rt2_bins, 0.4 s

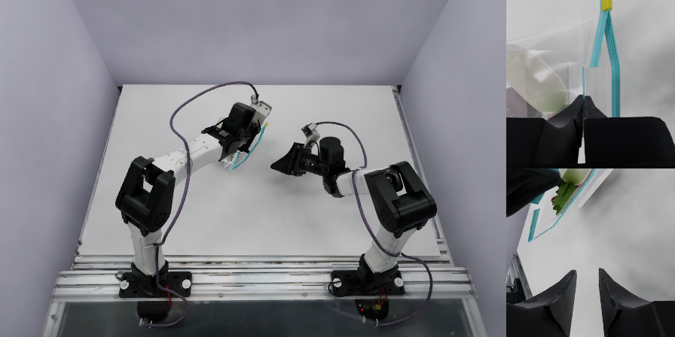R 352 -54 91, 50 81 -31, 41 -53 -74, 26. L 429 48 122, 67 -27 -69, -52 -84 -18, 1. Camera -170 29 967, 50 -1 -86, -1 -100 0

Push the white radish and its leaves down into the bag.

0 126 133 121 130 119 129 181 126 125 123 130 128 127 255
